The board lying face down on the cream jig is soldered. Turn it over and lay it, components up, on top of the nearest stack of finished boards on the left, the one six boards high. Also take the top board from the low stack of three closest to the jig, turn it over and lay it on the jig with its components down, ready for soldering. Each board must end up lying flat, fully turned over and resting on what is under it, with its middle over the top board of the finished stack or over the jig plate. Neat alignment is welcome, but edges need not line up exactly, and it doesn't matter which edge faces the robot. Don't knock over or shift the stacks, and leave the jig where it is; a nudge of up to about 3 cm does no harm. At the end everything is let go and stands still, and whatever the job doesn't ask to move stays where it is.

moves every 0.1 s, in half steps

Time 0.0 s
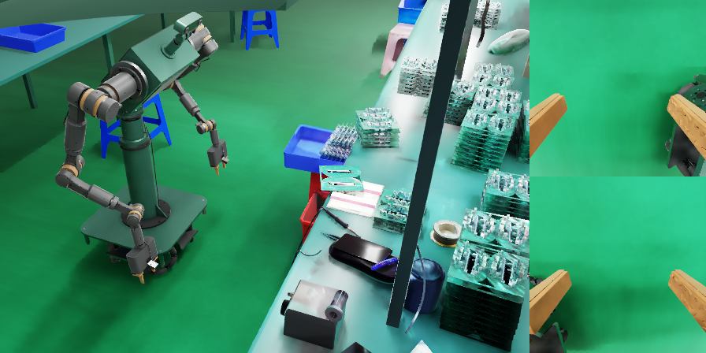C534 R374894650510599493460498409072e303782676 L437892853512599495460500408072e373774885

L513494512503500497500e500498506
R505498502 L557474535506500483500e506494521
R505498502 L605444572511502468500e510484546
L647410600515506457500e516474565
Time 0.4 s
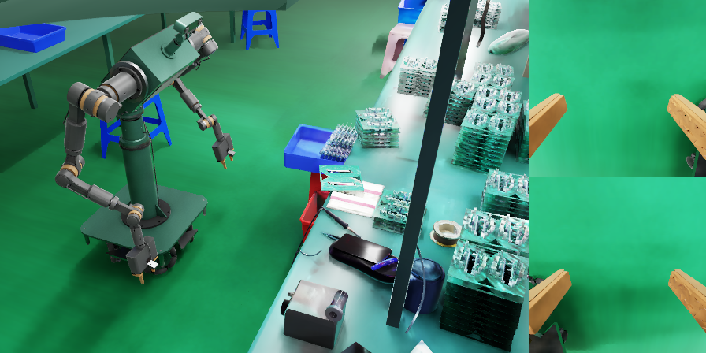C534 R373894650510599493460497409072e303782676 L447887863523597500461509409072e373772890

L679368604515510446500e522466580
L697326586514516438500e529454592
L698290551511526433500e537446597
L684262505509536432500e545440594
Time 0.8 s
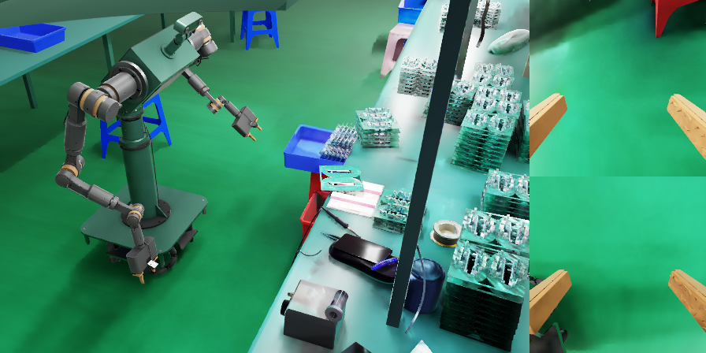C534 R374894650510599493460497409072e303782676 L493845882569573502460540417072e381760911

L650250456504544436500e552436589
L615252410502552441500e557436582
L569268379500554448500e563438574
L528296363498556458500e562442561
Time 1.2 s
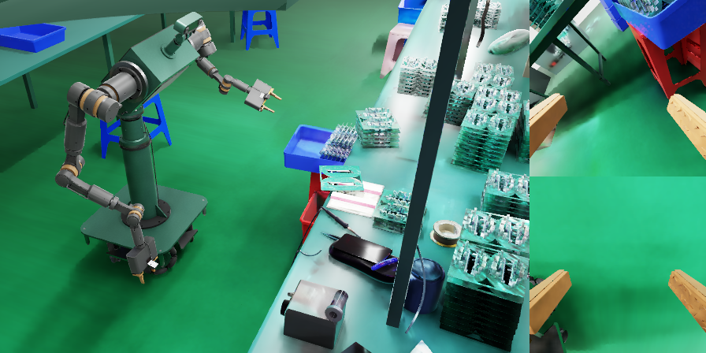C534 R374894650510599493460498409072e303782676 L514799866588542477455558432072e391748926

L494332364500552468500e559448549
L476370382500544474500e552458537
L471408408500534483500e540470525
L480446446498520490500e525484514
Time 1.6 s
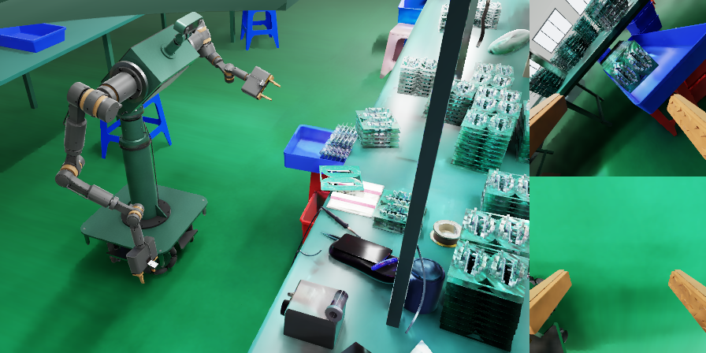C534 R374894650510599493460498409072e303782676 L511769840581525447446567449072e401739935

L491480478498508496500e509494505
L500494494
L500496496
L500496496
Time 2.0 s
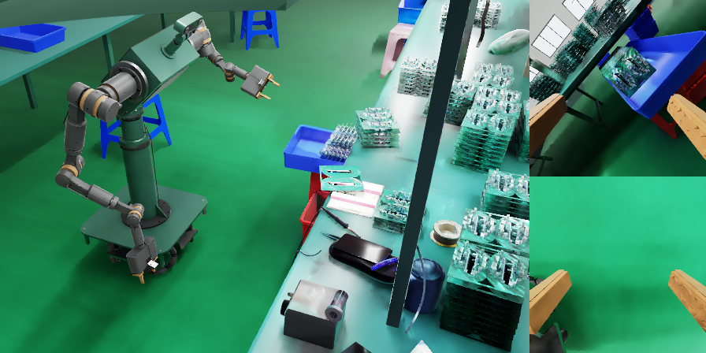C534 R374894650510599493460498409072e303782676 L510768839580524445446568450072e402738935

L500496496
L500496496
L499496498
R492498481496500502500e497498493
R479492428486500503500e488494470
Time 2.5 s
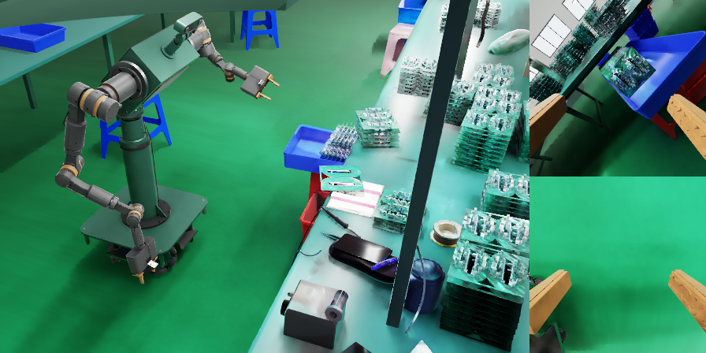C534 R373894647510599491460495408072e303781673 L510768839580524445446568450072e402738935

R461480358474500504500e478488440
R449460296461500505500e469478413
R441430243450500505500e464464390
R445392211444498506500e462450375
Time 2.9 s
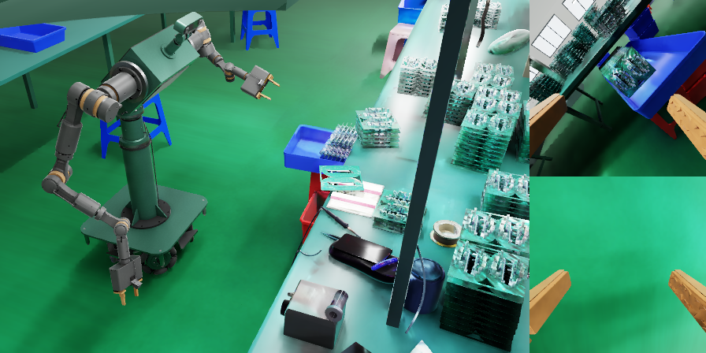C534 R365885608507594466460471413072e298777658 L510768839580524445446568450072e402738935

R454352197439494503500e465434367
R478402323464496502500e480456420
R486380329464494502500e485448420
R499308265445488499500e482416388
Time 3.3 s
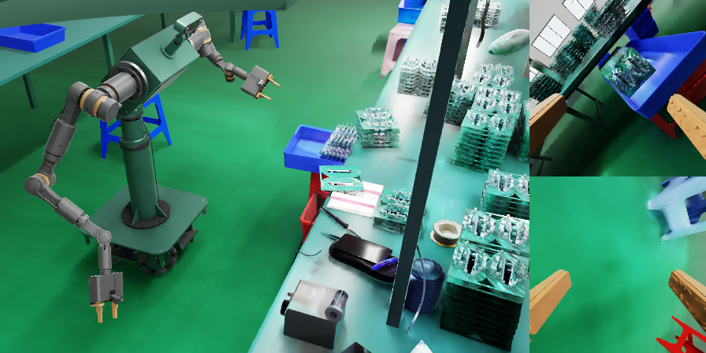C534 R358853553508573432465439430072e292764635 L510768839580524445446568450072e402738935

R498360337461494501500e490438422
R511354364464492502500e495436431
R530284326450484499500e495404409
R541246321445482499500e500384405
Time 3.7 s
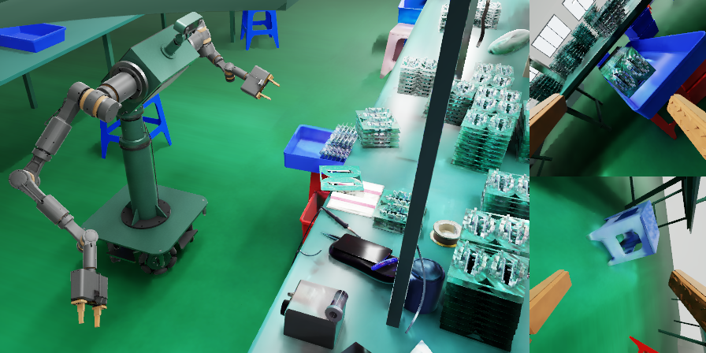C534 R361819521514550415468421448072e290749618 L510768838580524445446568450072e402738935

R548272368454482499500e506394424
R549308409463484500500e507410443
R540356440474486500500e507430460
R526414468485492500500e504458479
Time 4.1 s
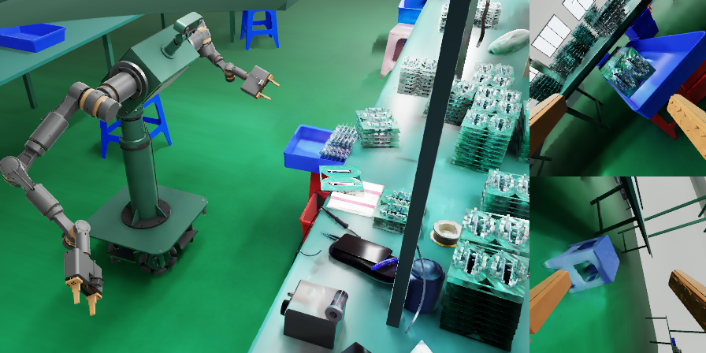C534 R371777500526524406472409469072e292729605 L510768839580524445446568450072e402738935

R509466490494498500500e503484492
R502494499
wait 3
B505499499
B509497499
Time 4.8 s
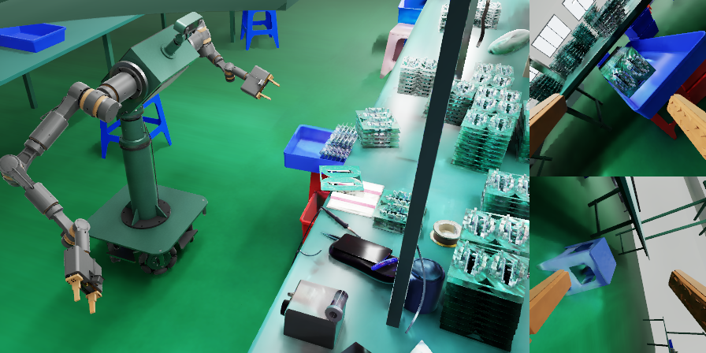C534 R372774499527523406473409470072e292728604 L511768838580524445446568450072e403738935

B514496499
B517495500
B518494500
B519494500
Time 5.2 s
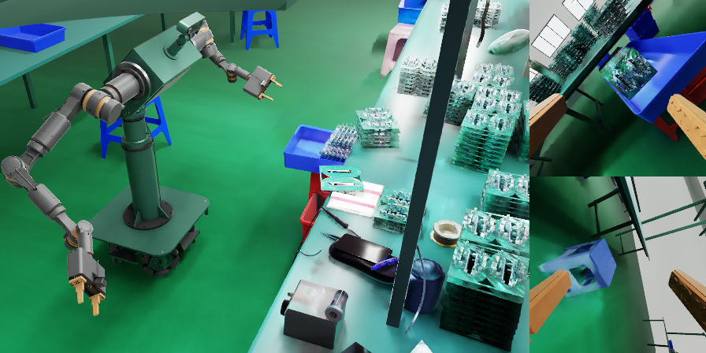C534 R375774497527523406473409470072e295728601 L514768836580524445446568450072e406738933

B519494500
B519494500
B518494500
B518494500
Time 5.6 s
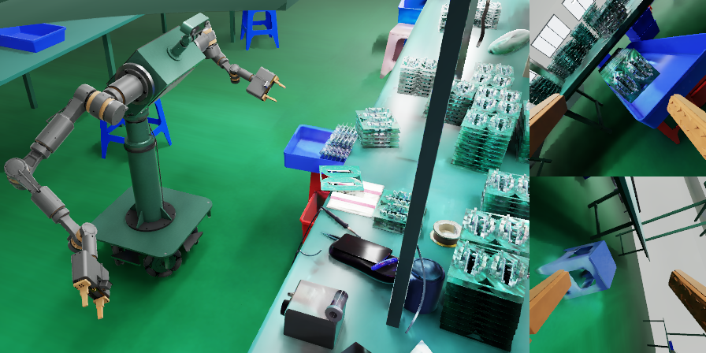C534 R379774494527523406473409470072e299728599 L517768834580524445446568450072e409738930

B518494500
B518494500
B519493500
B518493500
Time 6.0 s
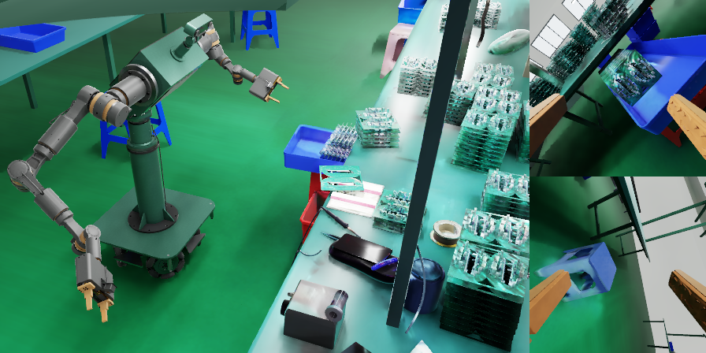C534 R383774491527523406473409470072e303728596 L521768831580524445446568450072e413738927

B519493500
B518494500
B519494500
B519494500
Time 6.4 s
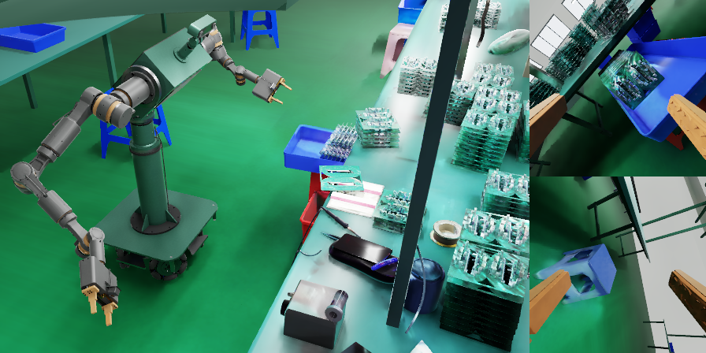C534 R387774488527523406473409470072e307728592 L525768827580524445446568450072e417738924

B519494500
B518494500
B518494500
B518494500
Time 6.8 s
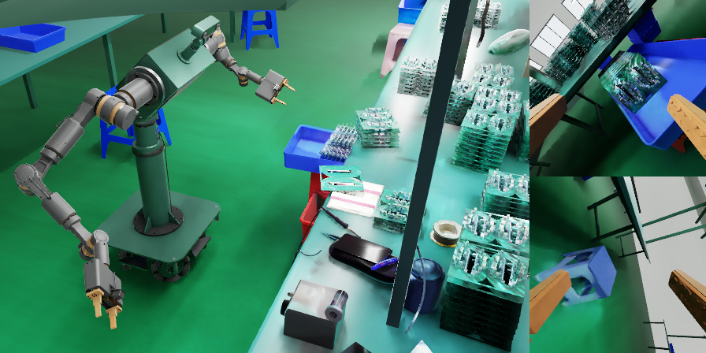C534 R391774485527523406473409470072e311728590 L529768824580524445446568450072e421738921

B518494500
B518494500
B518494500
B518494500
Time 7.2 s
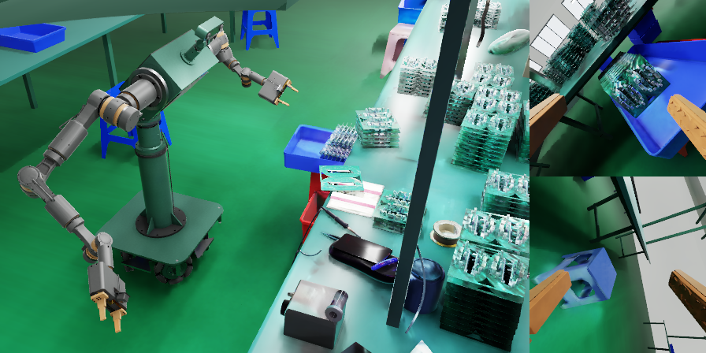C534 R394774482527523406473409470072e314728587 L533768821580524445446568450072e425738918

B519493500
B519493500
B519493500
B519494500
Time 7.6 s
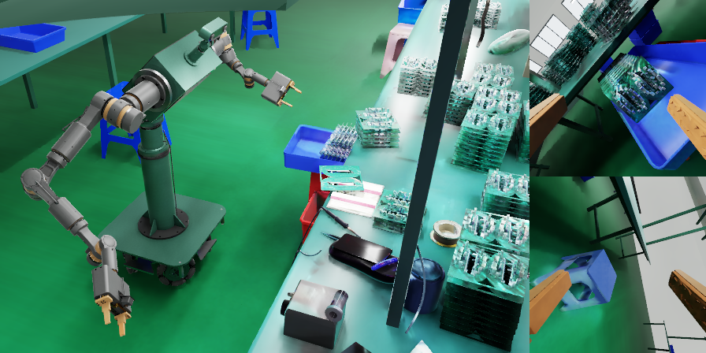C534 R398774479527523406473409470072e318728584 L536768819580524445446568450072e428738915

B518494500
B518494500
B518494500
B518494500
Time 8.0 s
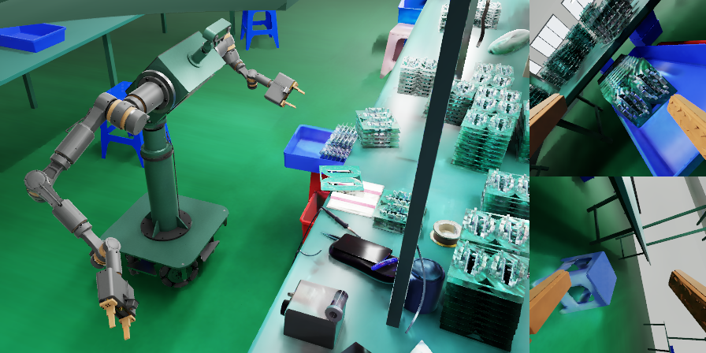C534 R402774476527523406473409470072e322728581 L540768815580524445446568450072e432738912

B519494500
B519494500
B514495500
B509496500
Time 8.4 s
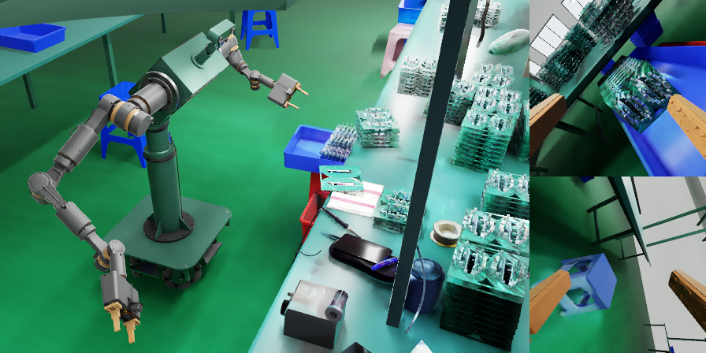C534 R405774473527523406473409470072e325728578 L544768813580524445446568450072e435738910

B504497500
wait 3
L503502501e499502498
L504506505506502498500e508494503
L507510508514504497500e520482511
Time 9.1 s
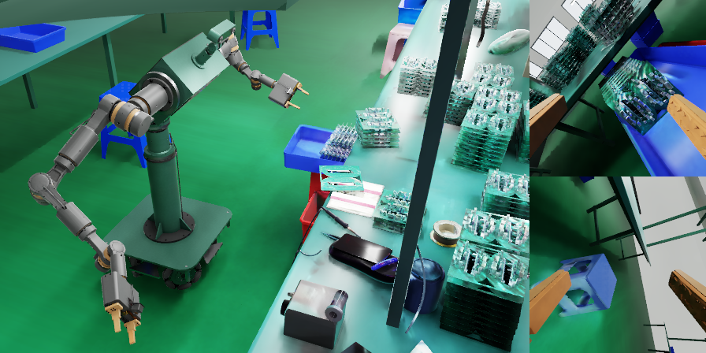C534 R406774473527523406473409470072e326728577 L544768812580524445446569451072e436738909

L513516512520504496500e533472517
L519518514523506493500e545464520
L522520512529510490500e557456522
L528518510532512489500e569452521
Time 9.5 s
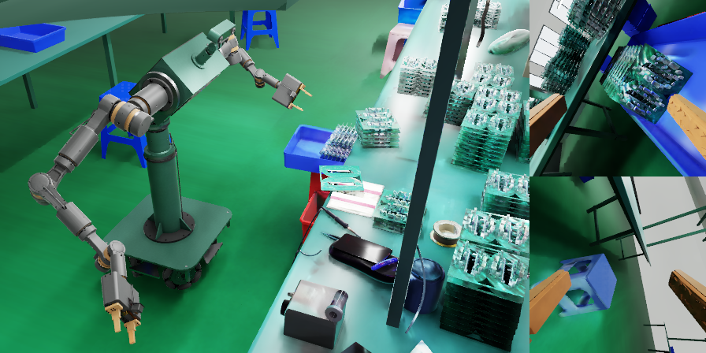C534 R406774473527523406473409470072e326728577 L549772815579530446449580470072e448729914

L533516506535514486500e580448517
L538514497536516483500e591448510
L544512486538518482500e603450503
L547506472537520480500e612454493
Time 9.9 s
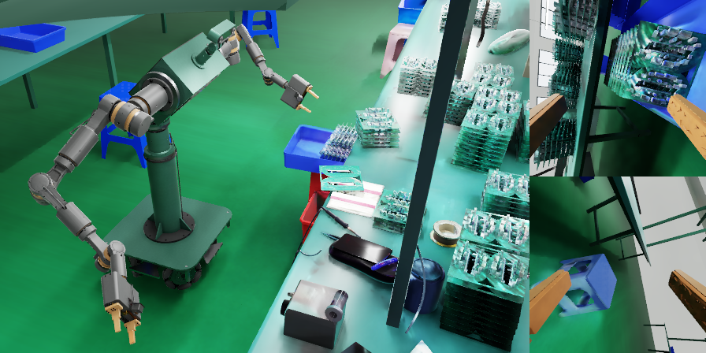C534 R406774473527523406473409470072e326728577 L559774815577535446459591500072e468719915

L548502454534524477500e618460482
L549500435531526476500e625470468
L547496414528526473500e628482454
L540494391524526473500e629496441
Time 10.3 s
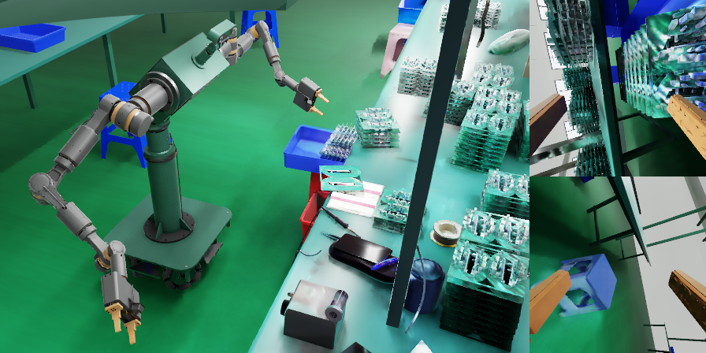C534 R406774473527523406473409470072e326728577 L570772800573533440480594526072e493714907

L528494372518526475500e624512428
L518486354511524474500e617522416
L505486342507522475500e607538402
L490488333502522480500e595552394
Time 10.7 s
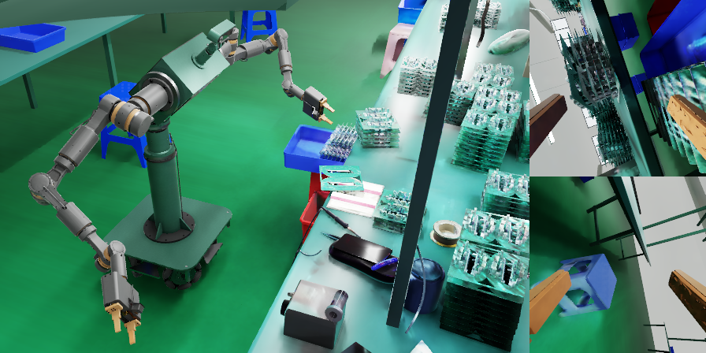C534 R406775473527523406473408470072e326728577 L574769769569524431503593536072e517720889

L476484330498518484500e579562388
L463480331493514488500e564572381
L452478336488512492500e545580378
L447478344488508496500e527584376
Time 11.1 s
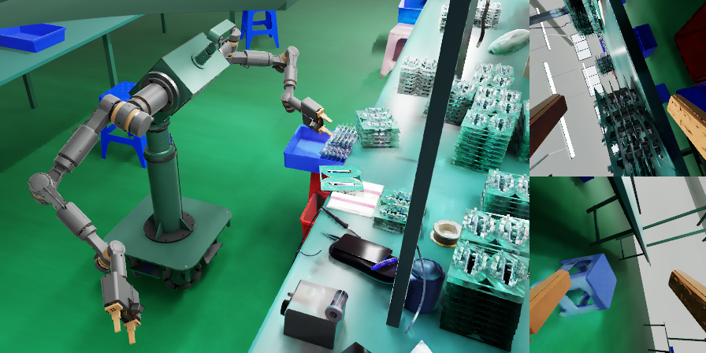C534 R406775473526523406473408470072e326728577 L568764735564514424515594530072e529735865

L444476357487504501500e512586376
L441476371487502505500e495586381
L442480385489500509500e482580388
L443484398488496513500e470578389
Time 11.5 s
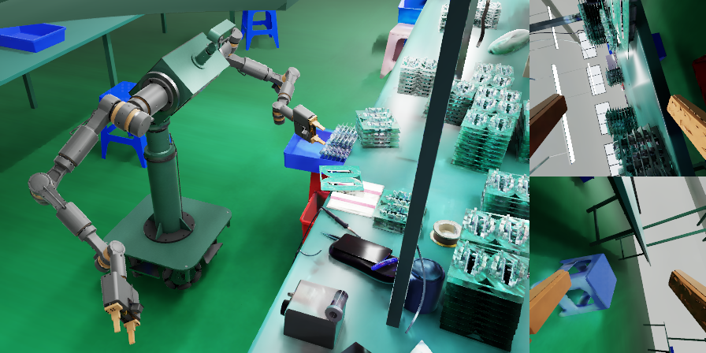C534 R405775473526523406473408470072e326728577 L557759709564510424511597522072e528752841

L446486410489496515500e460570397
L448490422492496518500e454562409
L454496435495496519500e451554416
L458498444494496518500e451546427
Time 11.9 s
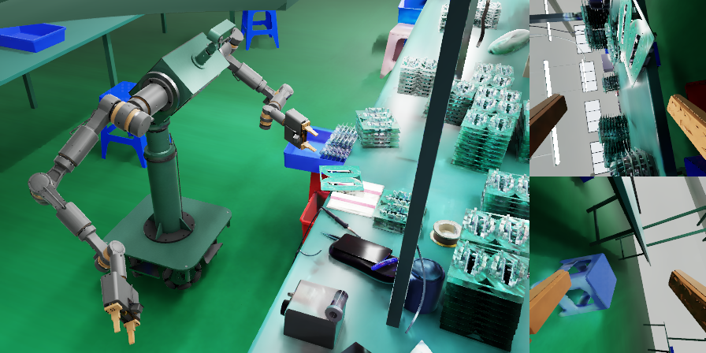C534 R405775473526523406473408470072e326728577 L547757694565514426499599517072e519764822

L464500454496496517500e453538437
L468502464498498516500e458530450
L474504474499498513500e467520462
L482504482499498509500e475514471
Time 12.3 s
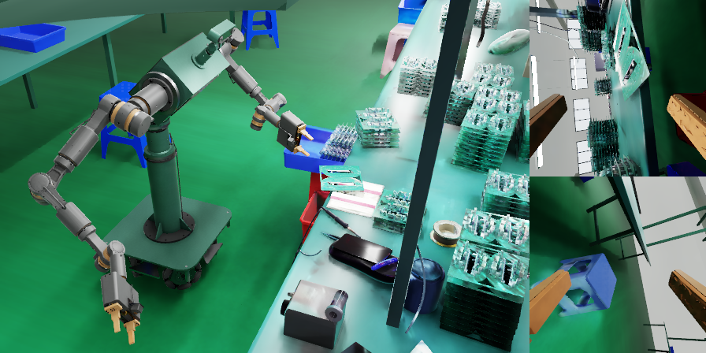C534 R405775473526523406473408470072e326728577 L542758687565520427488598516072e511770812

L489500489e485508485
L496500495e493504494
hold
hold
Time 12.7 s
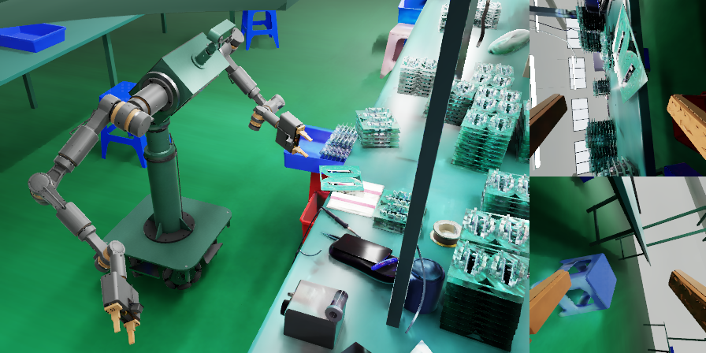C534 R405775473526523406473408470072e326728577 L541758686565520427487598516072e509771810

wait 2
L508506488e502496495
L531520466e503492481
L547532451e502490473
L538526461e501490476
